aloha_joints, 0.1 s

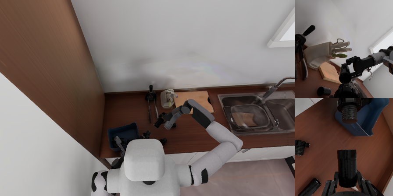R joints 72 62 -76 -100 10 -18 63, 419 -125 203, 10 57 -81, 60 62 51, 41. L joints 40 12 13 -123 -46 13 -29, 307 3 187, 70 -71 6, -49 -41 77, 56. Camera -112 15 1281, 57 -4 -82, -7 -100 0
[0.704, 0.201, 0.234, -2.155, -0.811, 0.231, -0.498, 0.79, 1.263, 1.082, -1.326, -1.754, 0.171, -0.317, 1.107, 0.58]

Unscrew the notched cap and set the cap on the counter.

[0.726, 0.216, 0.264, -2.140, -0.708, 0.155, -0.504, 0.20, 1.253, 1.091, -1.345, -1.676, 0.185, -0.405, 1.165, 0.00]
